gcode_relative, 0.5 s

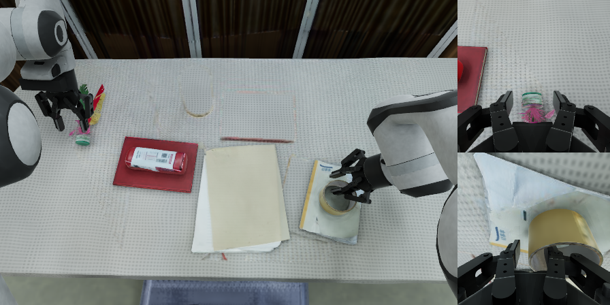R 407 -293 45, 6 50 -86, -100 0 -7, 33. L 527 400 88, -52 1 -85, 2 100 -1, 54. Camera 120 -24 835, 42 1 -91, 3 -100 0

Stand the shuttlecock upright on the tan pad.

T1 G91 G1 X-6.7 Y-38.6 Z66.9 A-1.9 B0.7 C-1.2 S33.4
T2 G91 G1 X-0.9 Y-1.7 Z-49.6 A0.2 B3.6 C2.7 S54.0
